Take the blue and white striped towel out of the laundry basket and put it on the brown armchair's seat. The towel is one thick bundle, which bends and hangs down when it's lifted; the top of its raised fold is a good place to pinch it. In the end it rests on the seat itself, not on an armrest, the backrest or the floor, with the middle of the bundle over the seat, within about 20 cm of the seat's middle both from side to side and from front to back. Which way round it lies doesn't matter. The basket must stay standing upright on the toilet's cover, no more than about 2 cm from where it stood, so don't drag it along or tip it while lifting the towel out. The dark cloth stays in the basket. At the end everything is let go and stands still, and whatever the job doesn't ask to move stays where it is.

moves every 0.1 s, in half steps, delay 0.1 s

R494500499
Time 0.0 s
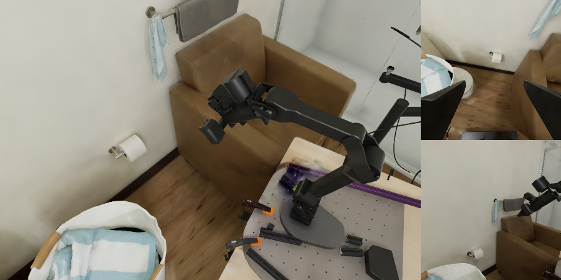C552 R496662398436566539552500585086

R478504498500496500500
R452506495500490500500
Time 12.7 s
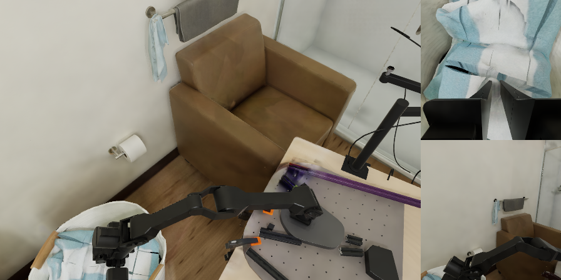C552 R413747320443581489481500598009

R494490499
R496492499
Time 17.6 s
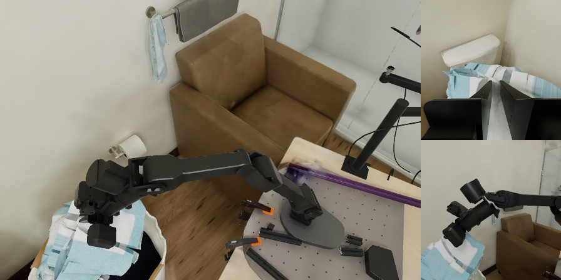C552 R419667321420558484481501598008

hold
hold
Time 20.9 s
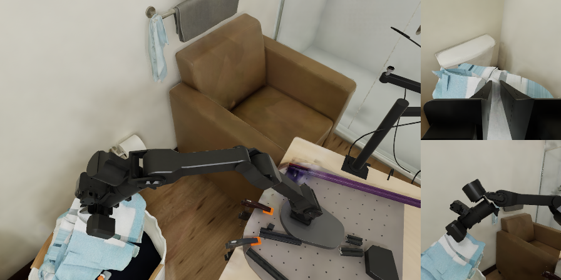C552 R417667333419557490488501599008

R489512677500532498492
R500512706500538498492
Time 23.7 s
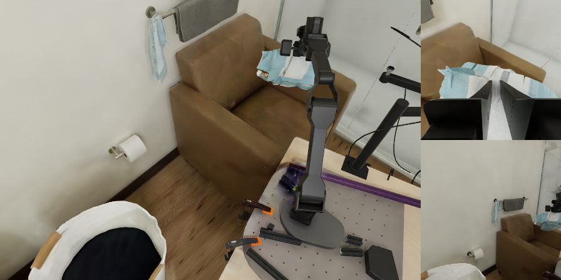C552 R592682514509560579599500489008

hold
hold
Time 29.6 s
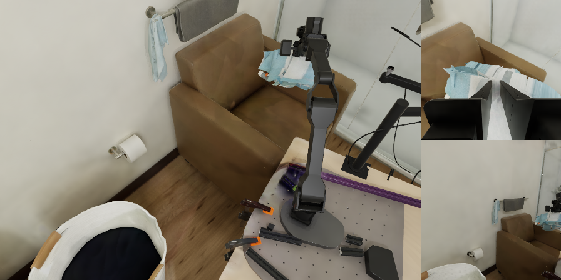C552 R592684515509560580599500489008

R508650546491502502492
R509686549489500502492
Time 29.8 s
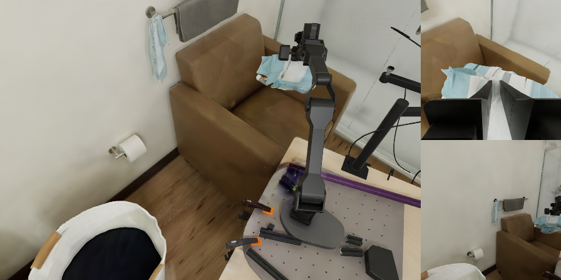C552 R593699519508563577599501489008

R509712538487500502492
R507718526490500500492
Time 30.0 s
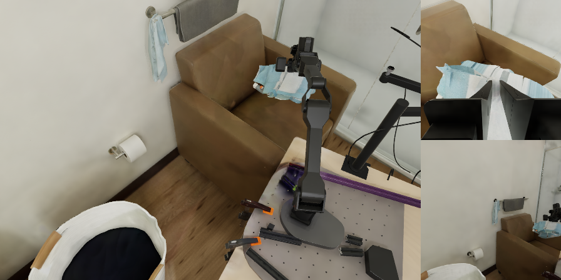C552 R594720523508566575599501488008

R506718509490502500492
R503706492490502500492
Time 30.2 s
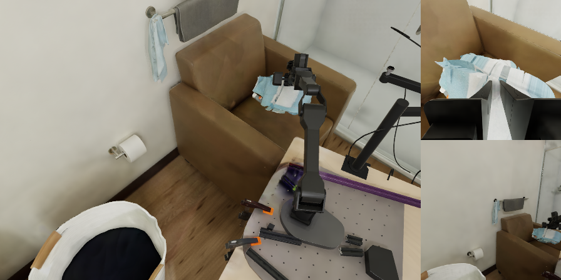C552 R594743523508569572599501488008

R501674482492502501492
R500632480494500501492
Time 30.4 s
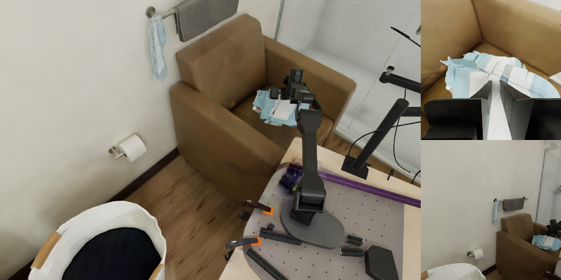C552 R594762520508571570599500488008

R499580486
R501530496
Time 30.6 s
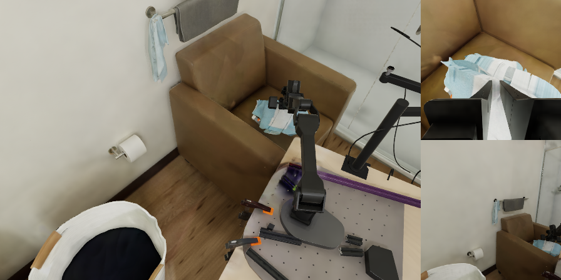C552 R594770519508572569599500488008

R500508498
R500504498
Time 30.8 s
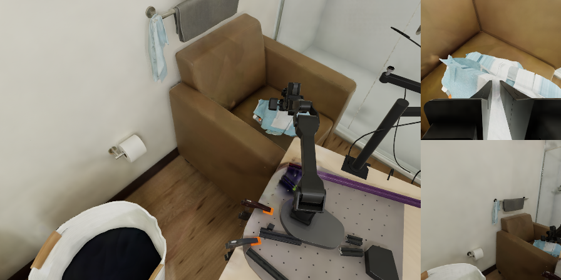C552 R595770519509571569599500487008

R497506495
R496506497
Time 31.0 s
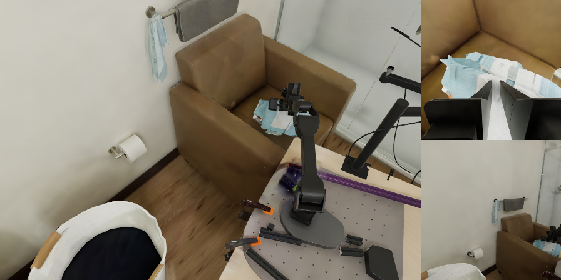C552 R595770519509571569599500487008

R500506498
R498504498
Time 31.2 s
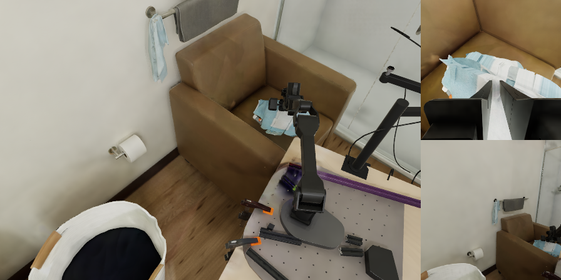C552 R594770519509571569599500488008

hold
hold
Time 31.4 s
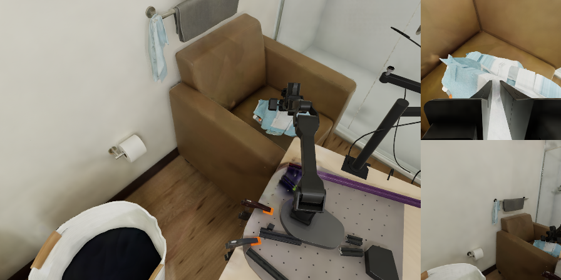C552 R594771519508572569599500488008

hold
hold
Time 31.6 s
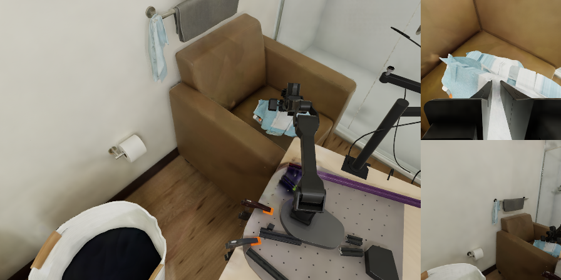C552 R594771519508572569599500488008

R501560464487500502492
R494666389462502505492
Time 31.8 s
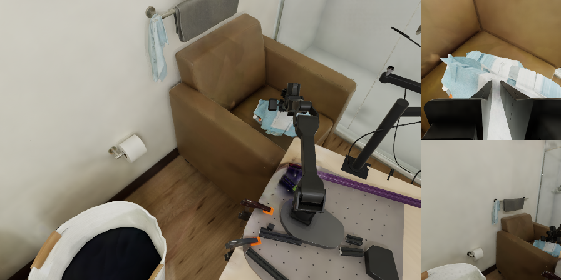C552 R594772517508572568599500488008

R492692358454502506492
R492628403469502504492
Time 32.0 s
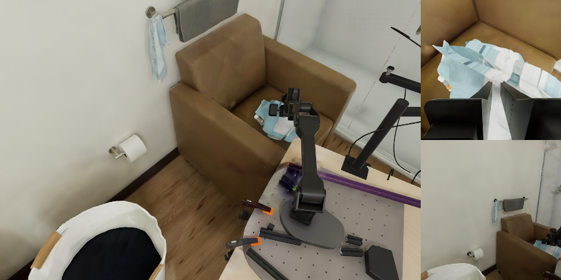C552 R598779510511576564599499484007

R483578450481498503493
R476562463485496503493
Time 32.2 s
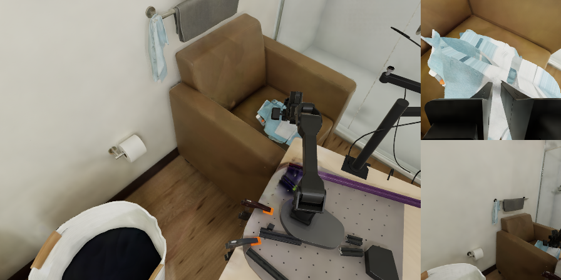C552 R599780509513576563598498483007

R474560463487496506493
R477560461485496505493
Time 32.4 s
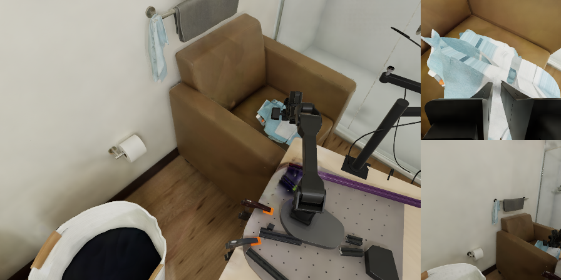C552 R599780509513576563598498483007

R476560463485496505493
R474560463487496506493
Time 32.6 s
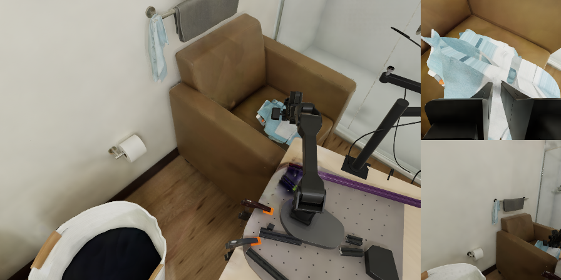C552 R599780509513577563598498483007

R474560465487496504493
R476560463485496503493
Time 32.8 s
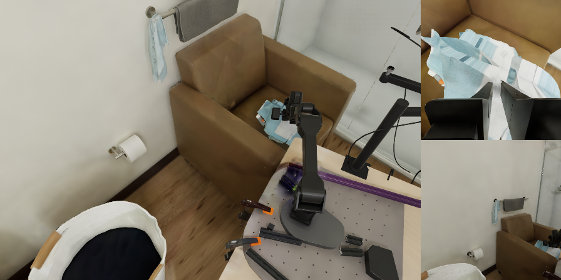C552 R599780509513576563598498483007

R474560465485494505493
R474560465487494506493
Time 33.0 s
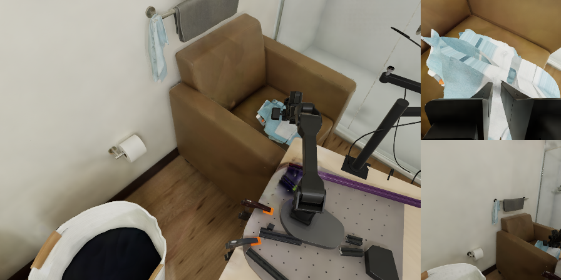C552 R599780509513577563598497482007

R474560463487496506493
R474560463487496506493
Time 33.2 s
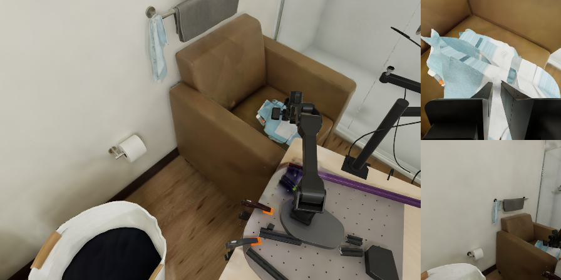C552 R599780509513577563598498483007

R474562463487496504493
R500500500500500500493
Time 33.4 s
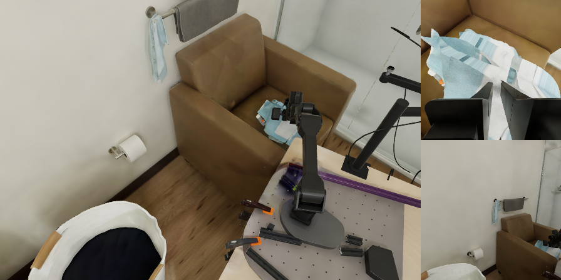C552 R599780509513577563598498483007

R500500500
R492518486
